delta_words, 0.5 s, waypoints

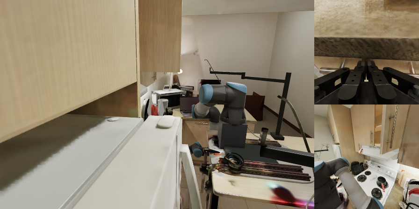R 163 988 1569, -83 56 -1, 5 10 99, 1. Camera 883, 0 26 97, 100 0 0

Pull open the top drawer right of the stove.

R right 50 near 10 tipnear 3 tipright 18 close 1
